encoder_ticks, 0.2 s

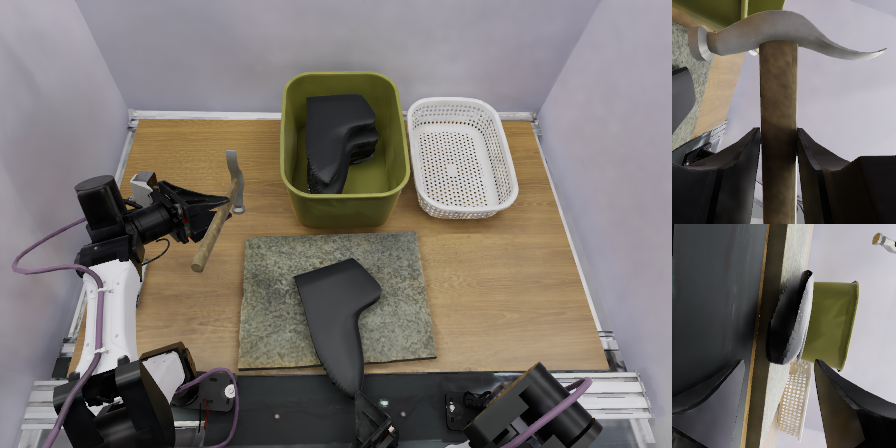R joints 131 105 25 20 76 -32, -12 -35 45, 65 73 -22, 14 17 98, 56. L joints 23 56 40 -16 64 -74, 269 240 259, 70 -67 -25, 33 0 94, 28. Camera -169 18 940, 52 2 -85, 7 -100 2
3538,3248,2331,2279,2913,1688,56,2311,2688,2506,1865,2773,1208,28

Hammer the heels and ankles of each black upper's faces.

3538,3283,2322,2322,2917,1687,56,2311,2688,2506,1865,2773,1208,0
